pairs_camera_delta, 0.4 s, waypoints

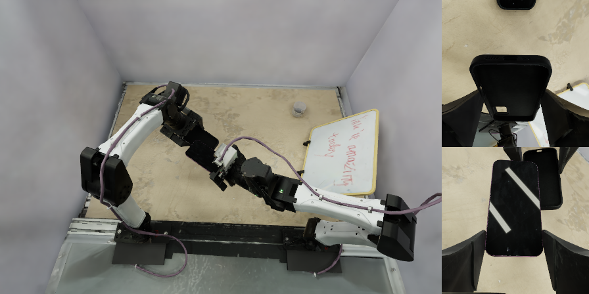R -8 61 764, -73 -37 58, 58 -78 24, 72. L -102 -46 874, 21 23 95, 57 -82 7, 75. Camera 910, -1 -49 -87

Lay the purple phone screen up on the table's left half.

R: position x=-29 y=+54 z=+15 rotation rx=-8.9 ry=-4.2 rz=-1.0 grip=-41 | L: grip=-41
